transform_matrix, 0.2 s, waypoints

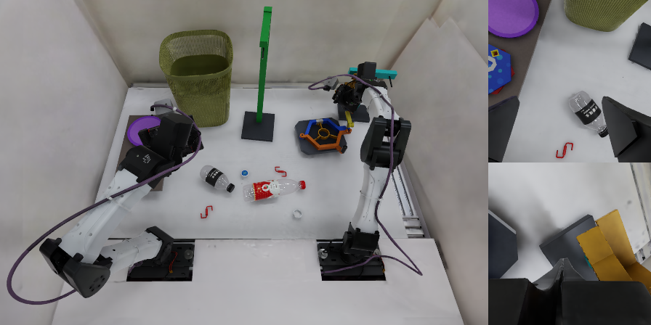R 572 -372 75, 53 20 -82, 78 -50 38, 0. L 271 236 263, 83 18 -53, 29 -95 12, 90. Camera -190 44 943, 50 -1 -87, -1 -100 0
right matrix: 0.335 0.778 0.532 0.572 0.845 -0.497 0.196 -0.372 0.417 0.384 -0.824 0.075; gripper: 0.000
left matrix: 0.484 0.287 0.827 0.271 0.253 -0.950 0.182 0.236 0.838 0.121 -0.532 0.263; gripper: 0.090

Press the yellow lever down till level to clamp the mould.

right matrix: 0.353 0.805 0.477 0.550 0.837 -0.500 0.224 -0.367 0.418 0.320 -0.850 0.069
left matrix: 0.483 0.287 0.827 0.271 0.253 -0.950 0.182 0.236 0.838 0.121 -0.532 0.263
